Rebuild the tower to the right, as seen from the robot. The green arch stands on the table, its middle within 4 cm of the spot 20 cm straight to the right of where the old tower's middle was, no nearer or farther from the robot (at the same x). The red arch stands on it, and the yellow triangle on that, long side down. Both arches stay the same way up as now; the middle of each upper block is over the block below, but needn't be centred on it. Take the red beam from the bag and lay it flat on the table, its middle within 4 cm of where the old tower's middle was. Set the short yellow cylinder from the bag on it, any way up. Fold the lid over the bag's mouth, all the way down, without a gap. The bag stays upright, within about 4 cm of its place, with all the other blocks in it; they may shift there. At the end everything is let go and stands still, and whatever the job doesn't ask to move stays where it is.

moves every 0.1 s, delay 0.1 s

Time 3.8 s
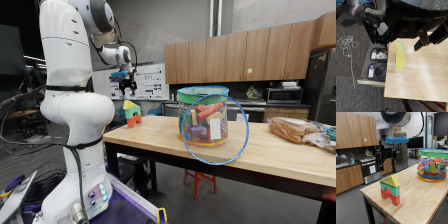C512 R421519491500600500406500534088e425439371

R501544499
R501545499
R501541500
R501532500
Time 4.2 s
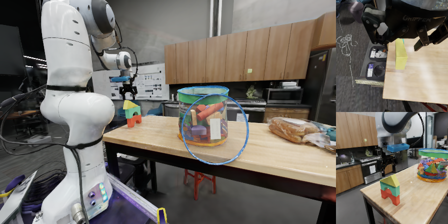C512 R421530490500600499406500534088e426439372

R500523500
R500515500
R500509501
R500506501
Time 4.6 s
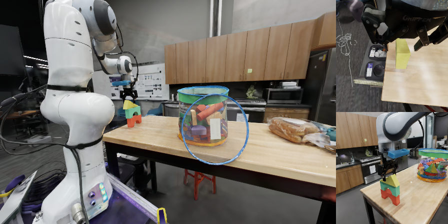C512 R421535490499600499406500533088e426439373

R500505501
R500506501
R500506501
R500505500
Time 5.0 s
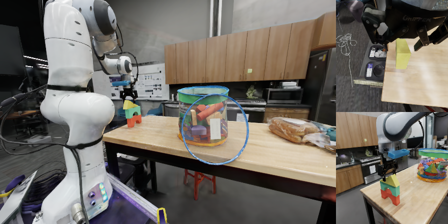C512 R421535490499600500406500533088e426439373

R500504500
hold
hold
hold
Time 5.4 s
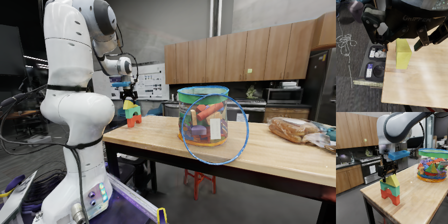C512 R422537490500600500406500534088e426439373

hold
hold
R500499500500501500460
R500499500500501500460
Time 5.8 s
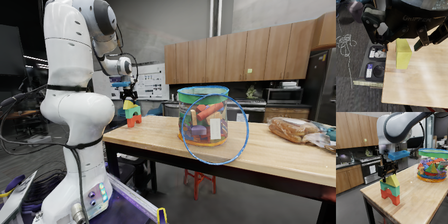C512 R421537490500600500406500534086e426439373

R500499500500501500460
R500499500500500500460
R500499500500500500460
R500499500500500500460
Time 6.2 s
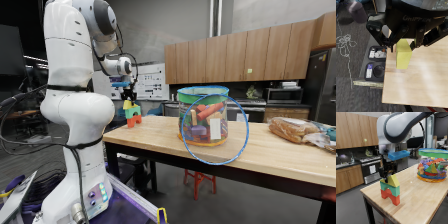C512 R421537490500600500406500535053e426439373

R501499500500500500460
R501499500500500500461
R501499500500500500464
R501499500500500500464
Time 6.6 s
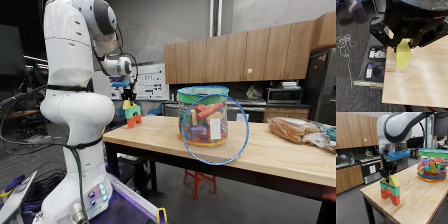C512 R421537490500600500406500535036e426439373

R501499500500500500464
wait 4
R501488497
R502477495
R508473479
R513472462
R518480440
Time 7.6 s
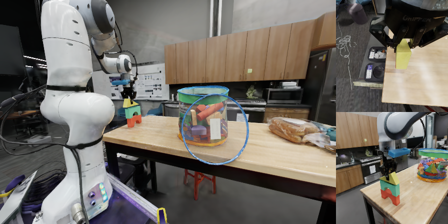C512 R423531488501600501407501536036e425438368

R522490423
R524497413
R524501409
R520512416
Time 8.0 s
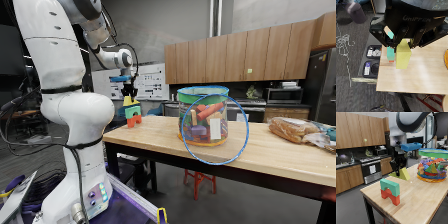C512 R431528469501600500407501536036e420436353

R517521426
R510541445
R506558463
R502572479
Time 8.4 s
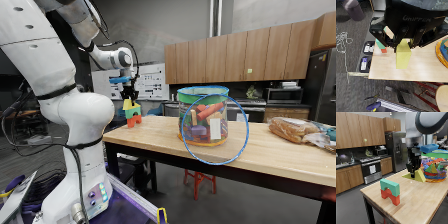C512 R435533453501600499407502536036e416437339

R500579489
R498575495
R497570499500498502490
R497559501
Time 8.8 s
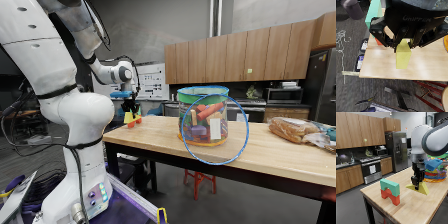C512 R436556449501600501407501536036e418436343

R498550502
R499539502
R500531502
R501524501
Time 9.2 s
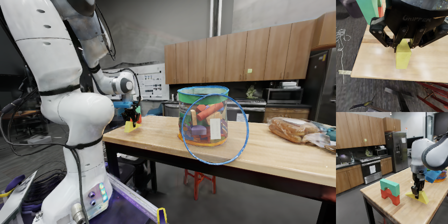C512 R435569449500600500406500535036e421436352

R501520501
R502514500
R501510500
R501507500
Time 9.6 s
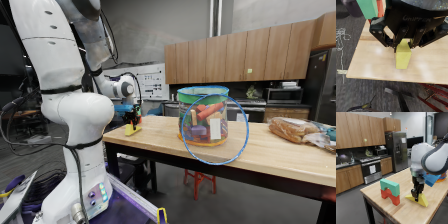C512 R435572449500600500406500535036e422436356

R501506500
R501505499
R501505499
R501505499
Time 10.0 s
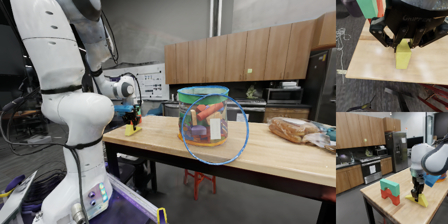C512 R435573449500600500406500534036e422436356

R501504499
R501502500
hold
hold
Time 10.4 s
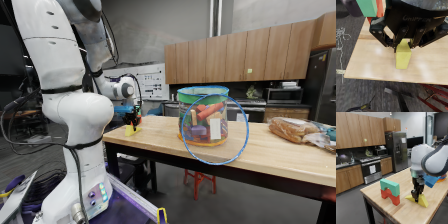C512 R435574449500600500406500534036e422436357

R500500500500500500533
R500500500500500500533
R500500500500500500533
R500500500500500500525
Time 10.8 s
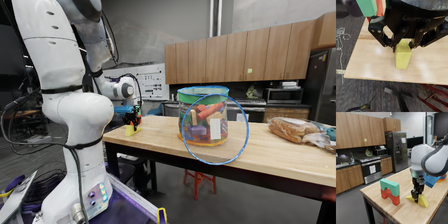C512 R435574449500600500406500534053e422436357

R500486500500500500516
R500473500500500500507
R500449500
R499428499
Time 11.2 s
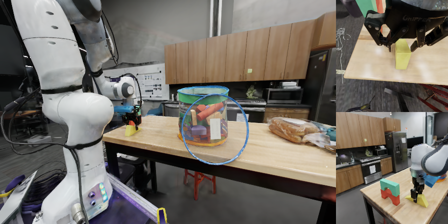C512 R436571449501600500406501534069e421436354

R498413498
R497406497
R495413499
R492421502500499503500
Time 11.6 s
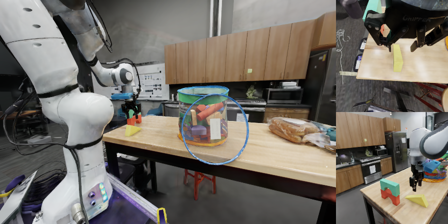C512 R437548451504600500407503536069e416436343

R487440517500498504500
R484456531499498505500
R480473551498498505500
R476486567497499505500
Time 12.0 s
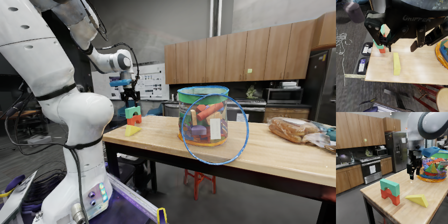C512 R436532457504600503406503535069e416437342

R475494577496499505500
R477498581496499504500
R480499576495500504500
R483498570496500503500
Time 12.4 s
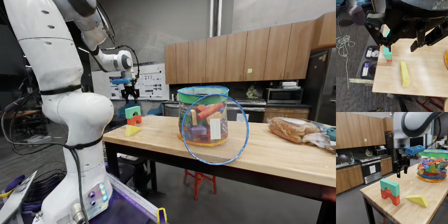C512 R430532478502600504406501535069e421437358

R485500558496500503500
R487501548496500502500
R489504531496500502500
R490505519497500501500
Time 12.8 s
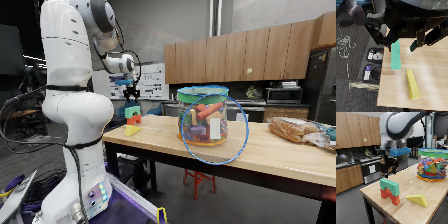C512 R428533492501600503406500535069e427439372

R492502509497499501500
R493498503
R494494502
R494493501
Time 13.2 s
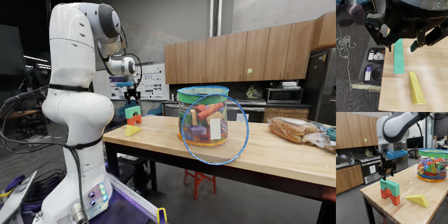C512 R427536495500600502406499535069e429441377

R494493500
R494494500
R495495500
R497497500
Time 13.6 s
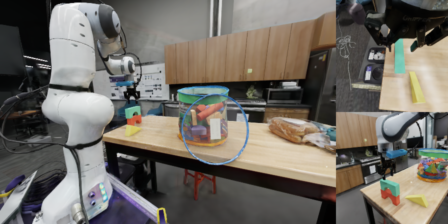C512 R426535495500600501406500534069e428441377

hold
hold
R502501500
hold
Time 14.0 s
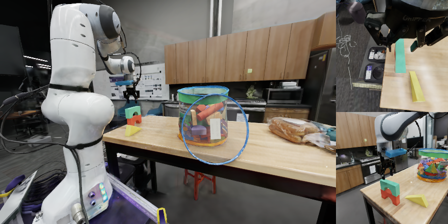C512 R426534495500600500406500534069e428441378

hold
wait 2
R500512499
R501525499
R501536499500501500500
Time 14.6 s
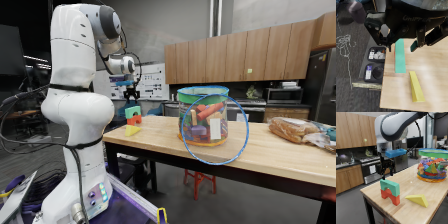C512 R426536495500600499406500534069e429442379

R501543499
R501538499
R501530499
R501517499
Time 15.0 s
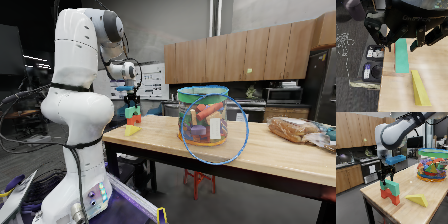C512 R426547495499600497406500535069e430443382

R501508499503501499500
R501503499503501499500
R501502499503501499500
R501502498
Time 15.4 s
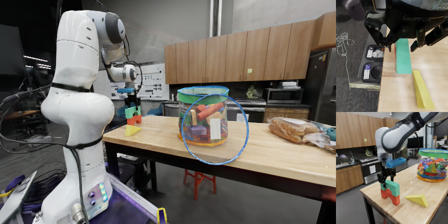C512 R426548495499600497406500535069e430443383

R501502498
R501502497
R501500496
R501498496
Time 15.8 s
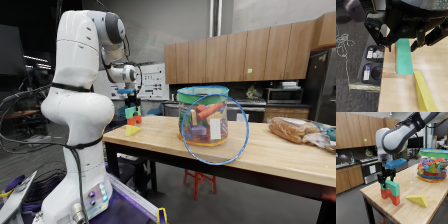C512 R426549496499600499407500536069e430443383

R501497496
R501497498
R500498499
hold
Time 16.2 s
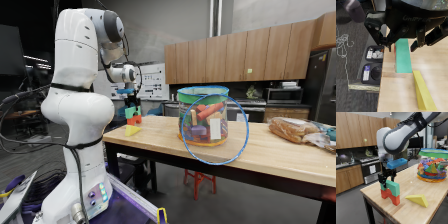C512 R426548495500600500407500536069e430443382

hold
hold
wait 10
R500501501500500500460
R500501501500500500460
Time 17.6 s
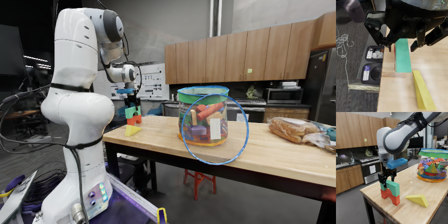C512 R426549495500600500407500536066e430443381

R500500501500500500460
R500500501500500500460
R500500502500500500460
R500499502500500500462
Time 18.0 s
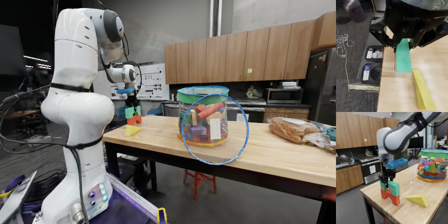C512 R426549495500600500407500536038e430443381

R500499502500500500463
R500500501500500500463
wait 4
R502489500
R504478498
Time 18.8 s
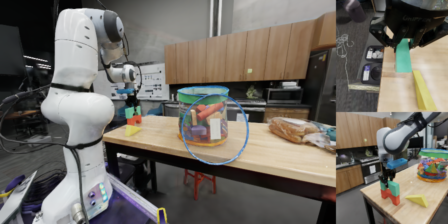C512 R426549495500600500407500536038e430443381

R518473488
R532472476
R550478461499498501490
R561484450499497501490
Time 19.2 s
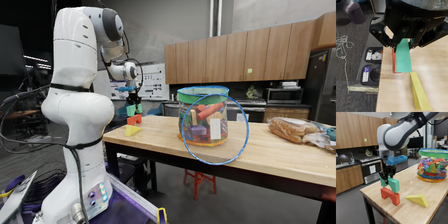C512 R431544495501600501407501537038e430442379

R566491441499497501490
R565495437499497501490
R559499438499497501490
R553502442500496501490
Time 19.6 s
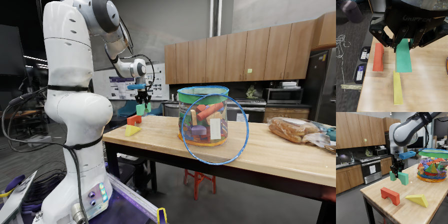C512 R456541482501600499407501536038e431439371

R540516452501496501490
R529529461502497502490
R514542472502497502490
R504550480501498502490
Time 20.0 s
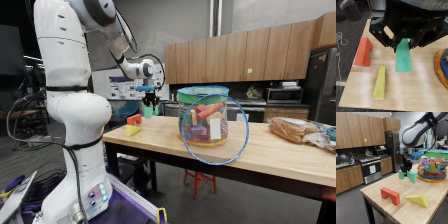C512 R468548472501600499406501535038e431438367

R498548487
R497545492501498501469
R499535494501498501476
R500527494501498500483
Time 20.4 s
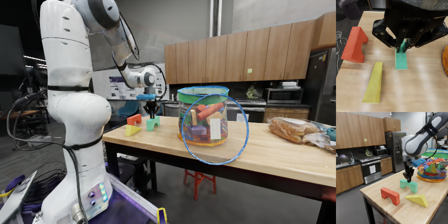C512 R468559471500600500406500535015e433439370

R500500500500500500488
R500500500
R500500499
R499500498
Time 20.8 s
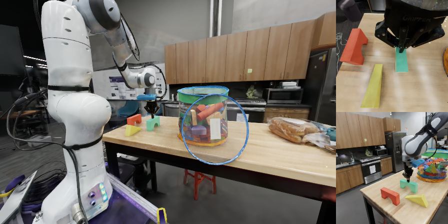C512 R469559472501600501406500534000e433439370

R499500498
R499500498
R499500498499500500540
R499500498499500500540
R499500498499500500540
R499500497499500500540
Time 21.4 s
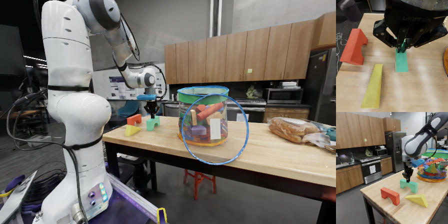C512 R469559472501600501406500535021e433439370

R499500497499500500540
R499499498500500500540
R500499498500500500531
R500499499500500500522
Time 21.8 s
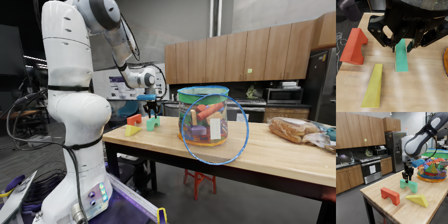C512 R469559472501600501406500535056e434439371

R500510500499500500514
R501521501499499501505
R501526501
R502528503
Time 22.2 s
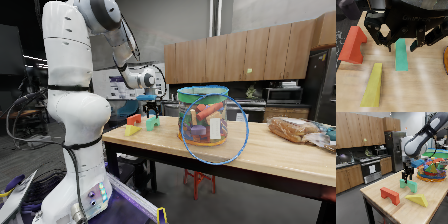C512 R468562471500600499406500534070e434440372

R503520505
R503512505
R504505504
R504501504
